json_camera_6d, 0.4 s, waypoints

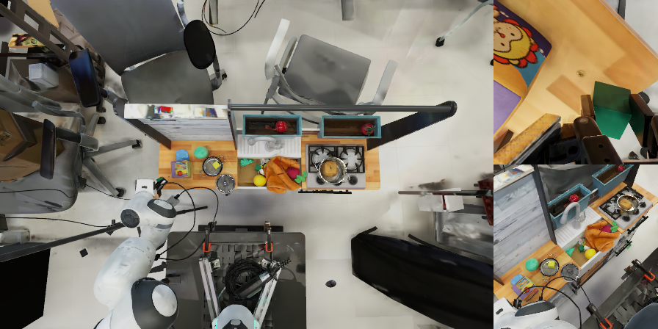R -406 90 1130, -4 -27 96, -74 65 16, 32. Camera 1308, 0 -10 -99
{"arm": {"position": [-0.406, 0.090, 1.130], "rotation": [0.669, 0.708, 0.226, -0.742, 0.652, 0.156], "gripper": 0.032}}

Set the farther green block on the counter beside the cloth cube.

{"arm": {"position": [-0.408, 0.085, 1.156], "rotation": [0.684, 0.699, 0.208, -0.728, 0.669, 0.148], "gripper": 0.000}}
